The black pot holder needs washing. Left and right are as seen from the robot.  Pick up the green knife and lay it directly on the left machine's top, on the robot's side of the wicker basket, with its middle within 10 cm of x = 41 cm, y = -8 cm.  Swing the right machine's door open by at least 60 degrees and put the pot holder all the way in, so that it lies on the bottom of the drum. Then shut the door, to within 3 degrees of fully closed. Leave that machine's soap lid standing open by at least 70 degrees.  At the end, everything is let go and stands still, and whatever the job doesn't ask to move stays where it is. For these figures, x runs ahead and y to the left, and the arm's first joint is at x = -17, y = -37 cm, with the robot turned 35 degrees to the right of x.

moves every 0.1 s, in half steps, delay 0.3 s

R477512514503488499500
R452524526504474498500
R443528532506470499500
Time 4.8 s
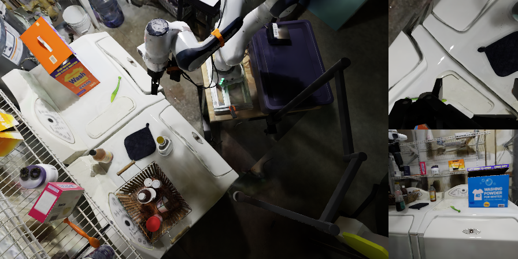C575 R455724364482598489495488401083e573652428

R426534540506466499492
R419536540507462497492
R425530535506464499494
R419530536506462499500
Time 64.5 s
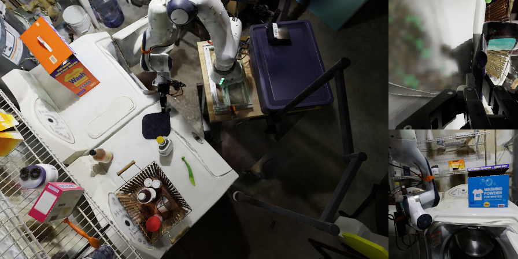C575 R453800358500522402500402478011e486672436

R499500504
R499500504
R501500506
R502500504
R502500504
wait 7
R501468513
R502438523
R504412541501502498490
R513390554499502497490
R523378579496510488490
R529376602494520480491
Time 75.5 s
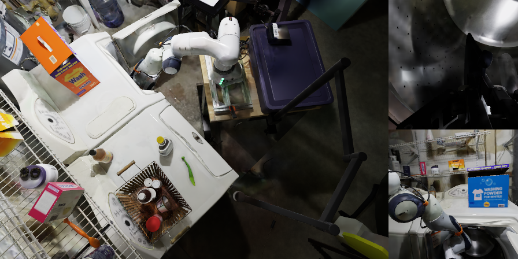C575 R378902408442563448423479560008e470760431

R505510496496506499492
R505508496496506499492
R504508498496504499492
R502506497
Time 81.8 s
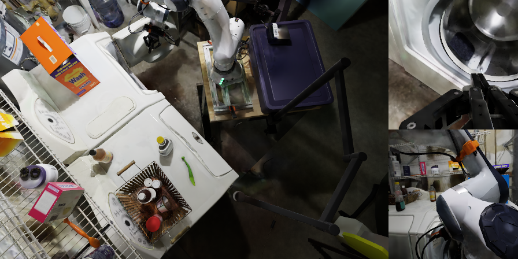C575 R423817476467574441406478525000e490674457

R503412569524462482500
R500416569524460482500
R495422573525460483500
R491428576525460483500
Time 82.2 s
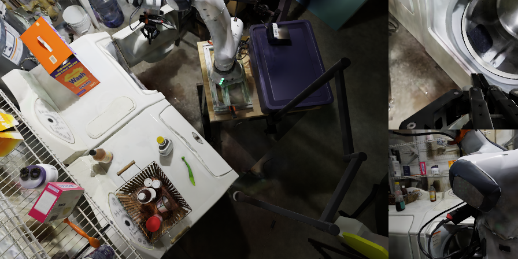C575 R426805486487582445401485501000e493670454

R484436583525464488500
R477444590524466492500
R477460580519472496500
R473472585517472499500
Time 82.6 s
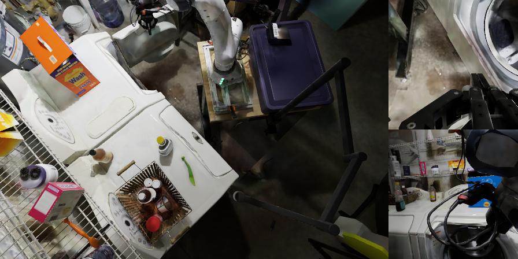C575 R428793497506589454403495476000e493670453

R469480592517470504500
R465482601517468506500
R470486579513476506500
R467490581512476508500e482536531
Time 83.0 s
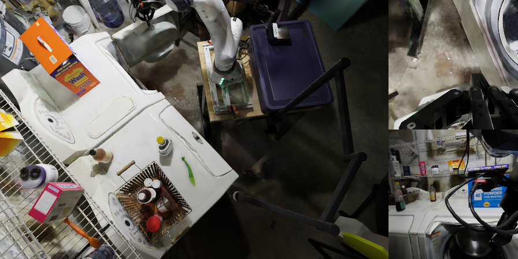C575 R426788508512592464407498463000e491671454

R462492588512474508500e479542536
R456492598513470509500
R457494584512474508500
R454496585512474508500
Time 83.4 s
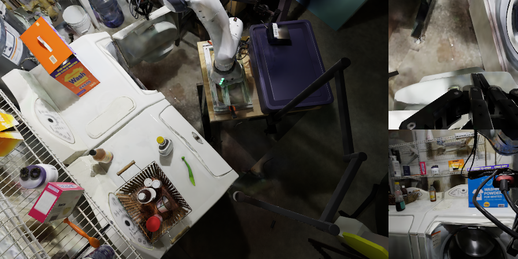C575 R424787518513594470411498454000e489675457

R452496588512472508500
R450496596513470509500
R454494582512474508500
R453496584512474508500
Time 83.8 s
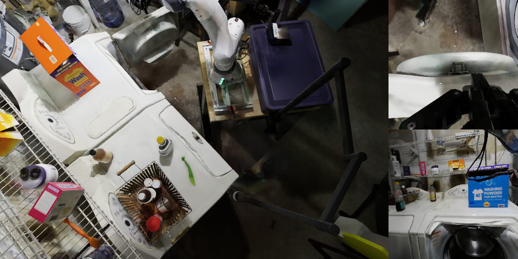C575 R421787530513596476417497445000e487680461

R451496587513472509500
R448496595513470509500
R453494579512474508500
R452510578513472509500
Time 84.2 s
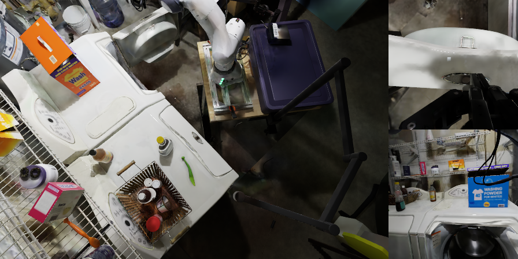C575 R417788542511598483424498435000e485687467

R452524578515468510500
R451526568513468509500
R452546559512470510500
R453564550511470512500
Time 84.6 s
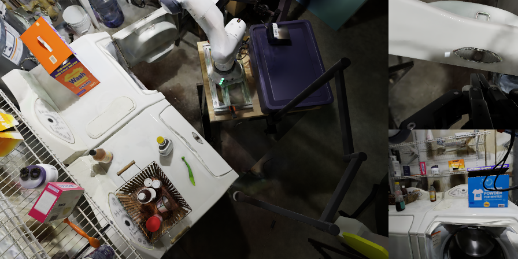C575 R414789555509599489433498426000e484695473

R457560541510474511500
R459568530510474511500
R460572524510474511500
R461572520510474511500
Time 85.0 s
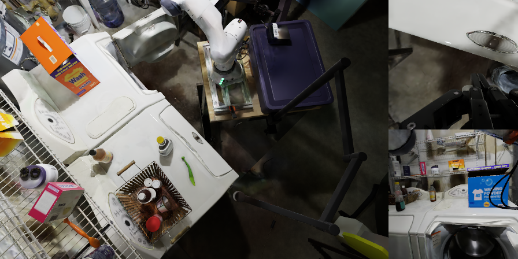C575 R412799561507599493442498418000e483704477

R464578515510472511500
R466580511508472513500
R467568510508474513500
R488548485508476510500
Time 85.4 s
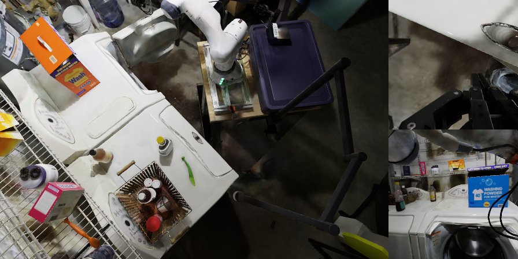C575 R411810563506600495450499413000e482710479

R509528461506476509500
R513506454503480507500e502424475
R525486433501480506500e507396464
R533470419502480504500
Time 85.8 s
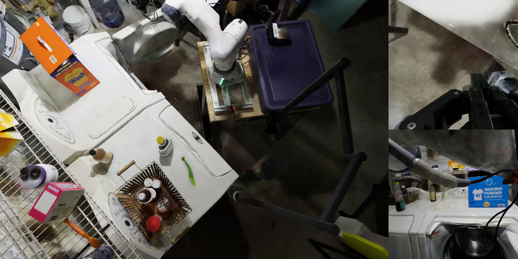C575 R410823564503600498460500408000e482714479

R547468406501480503500
R553470393500476500500
R554470387500472500500
R552472391502470501500
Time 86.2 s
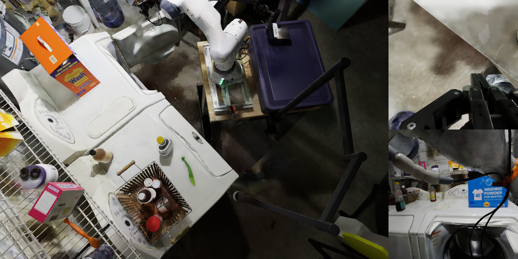C575 R414826558501600499466500406000e482707477

R548470390502470501500
R543470390503470502500
R537470395503472502500
R532470396504470505500
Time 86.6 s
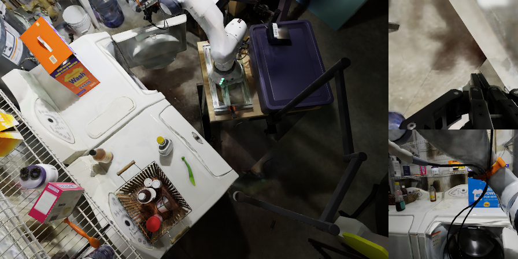C575 R420826545502600498477499403000e483695471

R527470396504470505500
R524468401504472505500
R517468401505472503500
R510468399505470503500
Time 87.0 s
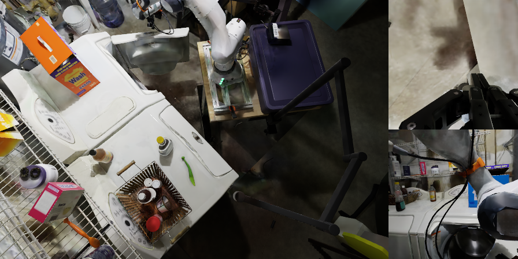C575 R426826530502600498490498401000e485685465

R507470405504472505500
R501472403504472505500
R497472402504472505500
R494472410506472506500
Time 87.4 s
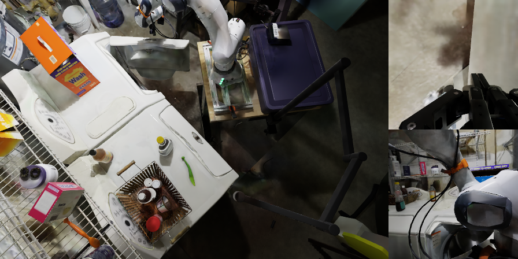C575 R428825516503600498502498400000e487679460

R487472410506472506500
R481474409506472506500
R477474414506472506500
R470474414504472505500
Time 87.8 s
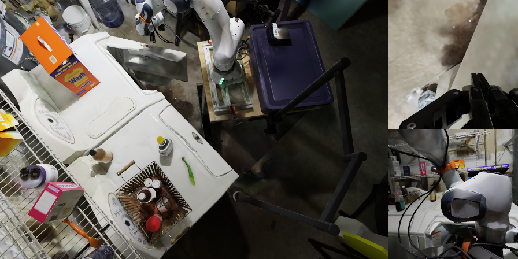C575 R428825501503600498515497401000e488675455

R466474413503472507500e512476467
R463474421505474508500
R457476422505474508500
R454476425506474506500
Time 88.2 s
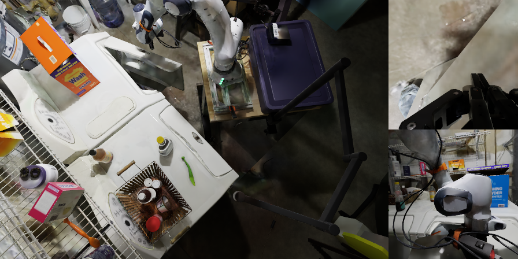C575 R425825485504600498529497404000e488672449

R451476428506476506500
R443478427503476507500
R435478427503478507500
R437480440503480507500
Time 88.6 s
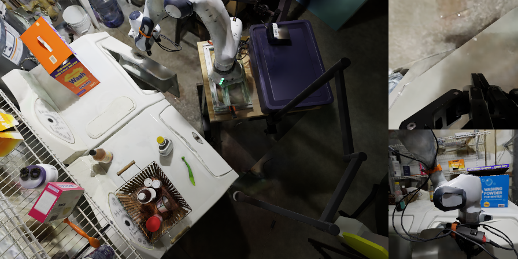C575 R421825474503600498541497409000e488672446

R434482448504482505500
R436486456504486505500
R437490464503488502500
R450494477503492502500
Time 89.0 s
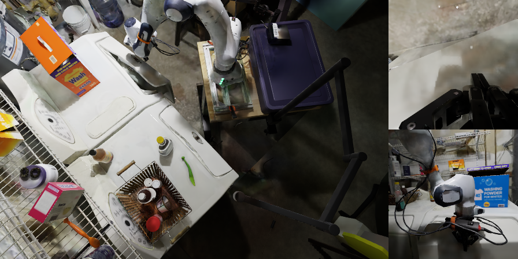C575 R414823462502600498552498415000e487672441

R453496481503494502500
R456496483
R458494484503496502500
R459494483
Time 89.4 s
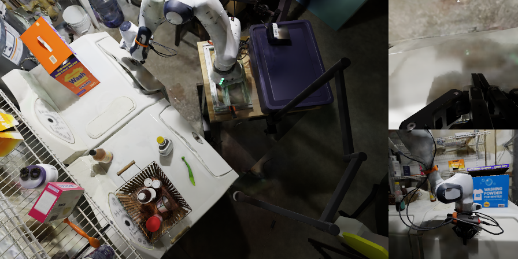C575 R410823457501600499557498418000e485673439

R462494485502496501500
R462494485
R462494485
R462494485503498502500
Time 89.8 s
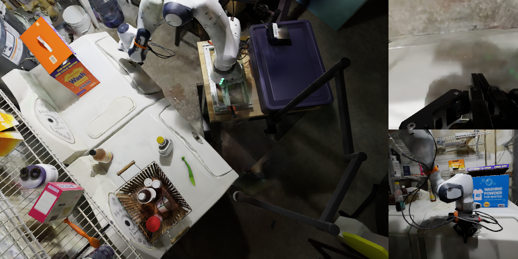C575 R407823454502600499560498420000e484674438

R466494490
R469494492
R469494492
R469494492
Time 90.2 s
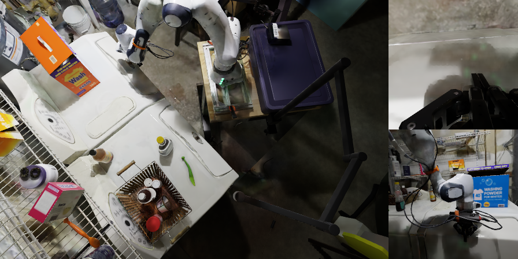C575 R405823452502600499561498421000e483675438

R469494492
R469494492
R469494492
R469494492501500506500
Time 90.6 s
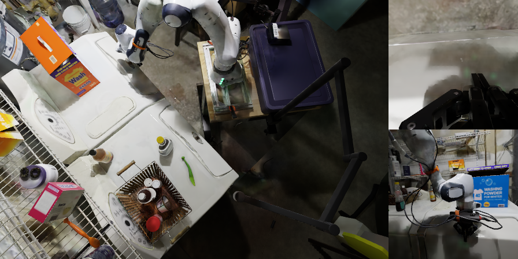C575 R405823452503600499561497421000e483675438

R497470515501500506500
R526446536501500506500
R534408536500500507500
R543376533498498511500
R538348511494494513500
R534334491491492513500
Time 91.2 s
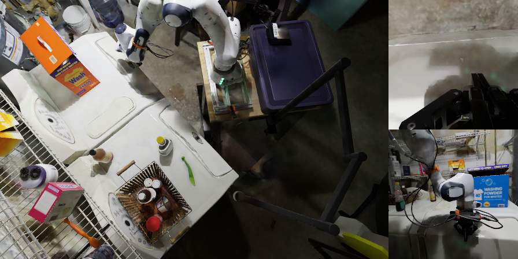C575 R405821454502600499561498421000e485673438

R528340464489492514500
R526350445487492516500
R524382427485494516515
R520410418484494518515
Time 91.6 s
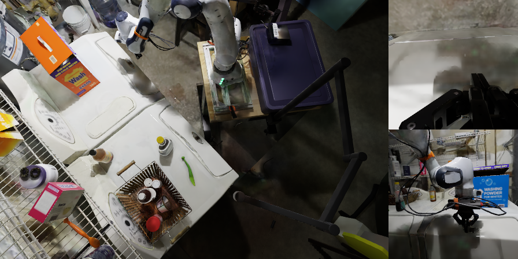C575 R407801456497600498562500422000e498662438

R517436423485494516512
R512450422486494517517
R506456421486496517512
R502456420488496518511
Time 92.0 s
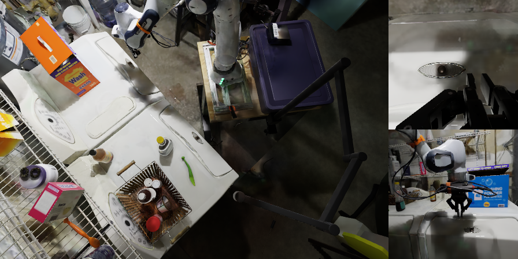C575 R408787446491599491564499423013e509655435

R500456416487496520524
R499456413489496521522
R497458417489496521520
R495464416489496521514
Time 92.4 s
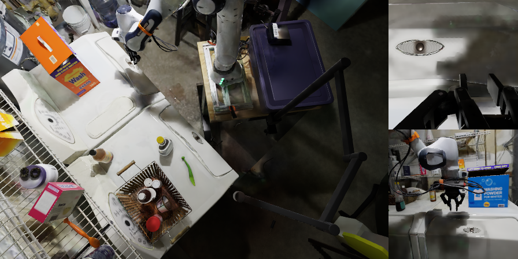C575 R408782433486598484565497424029e514653432

R492468416487498520506
R492472421485498519500
R487478420482500517509
R483484420480504516509
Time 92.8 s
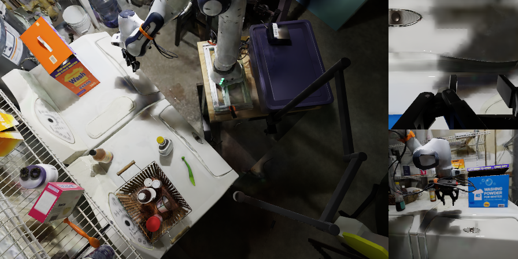C575 R407778419479595477567497426051e517651430

R480488425480504513507
R474496423478504512508
R466504421478506512508
R457508422476506511507
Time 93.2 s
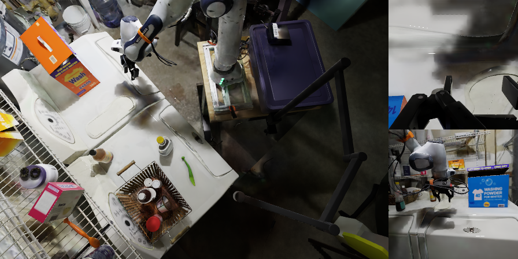C575 R405776405474591467566492426061e517651427

R452512419476506511513
R448514419476506511513
R448516423479506510513
R443524430482506510507
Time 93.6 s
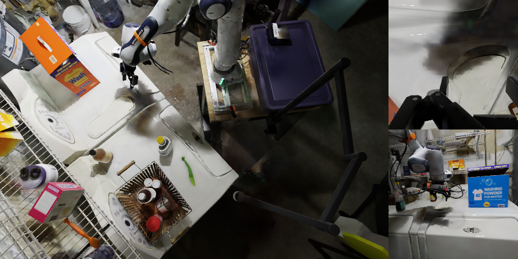C575 R404776391471585456565484426069e514652426

R439532436482506510500
R438540452489506510500
R436546466495504508500
R439546480500504507500
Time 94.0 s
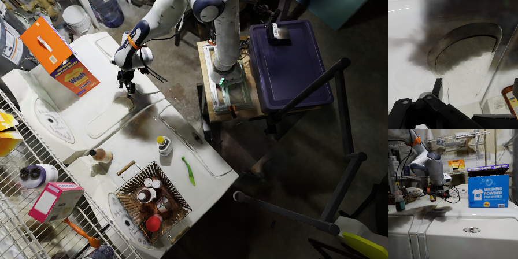C575 R399779378469579447564476427082e506656425

R445542486501504506500
R449536491501504506500
R462524497503504507500
R465520499503504507500
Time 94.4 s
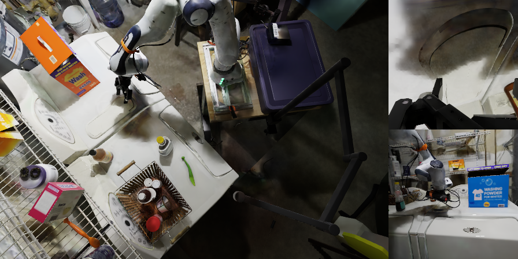C575 R393785372468576443564473428082e498661425

R468516501503504507500
R471514500503504507500
R473516501505502508500
R473516501505502508500
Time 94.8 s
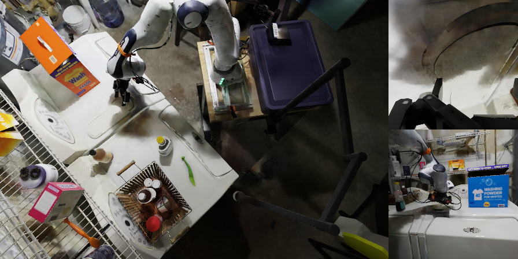C575 R389789370468575443563473428082e492665425

R473516501504502505500
R475514503504504505500
R478510505504504505500
R483506508506504506500
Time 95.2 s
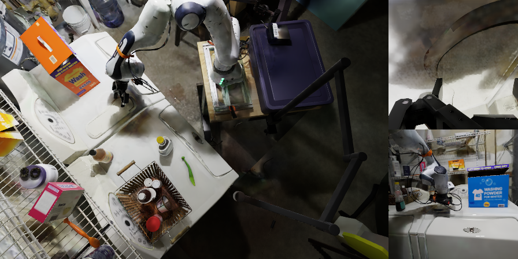C575 R387791369467575443564473428082e490667425

R486504507506502506500
R487502508504502505500
R487500508504502505500
R490500508504502505500
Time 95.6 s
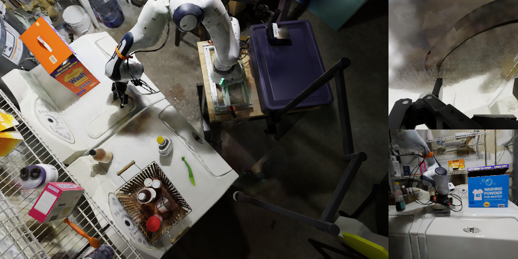C575 R386793369467575443563473428082e488669425

R494502506
R495502504
hold
hold
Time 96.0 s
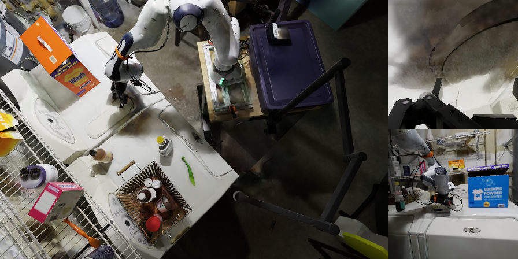C575 R385793369465575444563475427082e488669425

hold
hold
hold
hold
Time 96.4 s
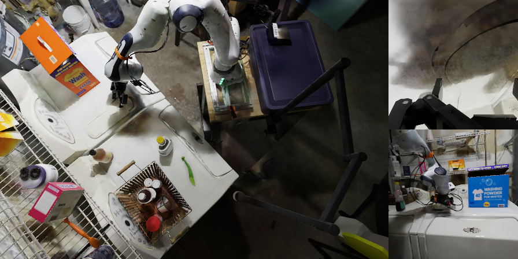C575 R384793370465576445563476426082e488669424

R502504501
R501508503
R501510503
R499512502
R500514500
R497514501
R497514501
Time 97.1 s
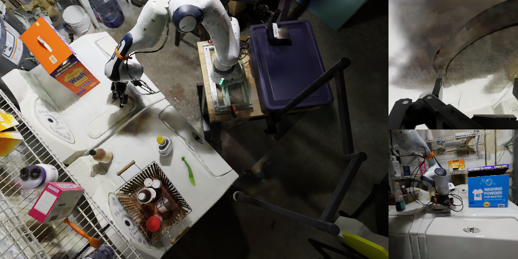C575 R384794370465576445563476426082e488670424

R497512501
R497512501
R500516500
R502518501
